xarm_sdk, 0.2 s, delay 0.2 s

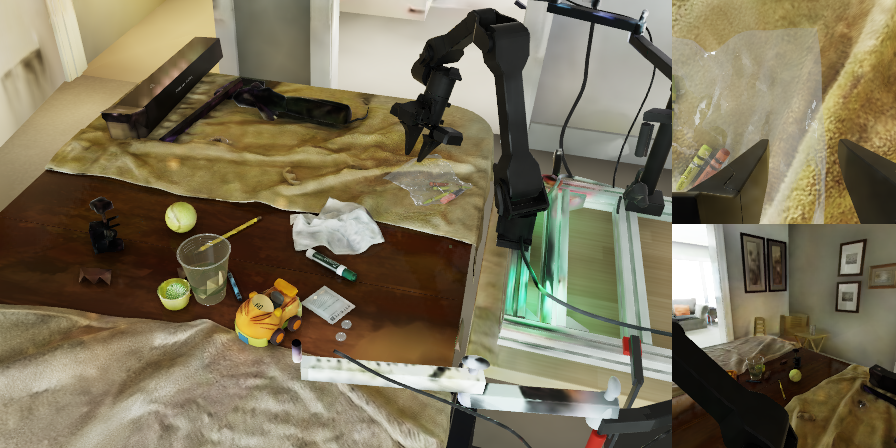R 243 -235 68, 22 33 -92, 79 -61 -3, 36. Camera 53 1079 900, 22 -76 -62, -96 -28 0
arm.set_servo_cartesian([243.0, -235.4, 68.3, -178.1, -23.5, 51.8])
arm.set_gripper_position(358)

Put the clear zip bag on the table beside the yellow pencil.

arm.set_servo_cartesian([247.0, -228.0, 46.3, -178.0, -23.6, 51.7])
arm.set_gripper_position(356)
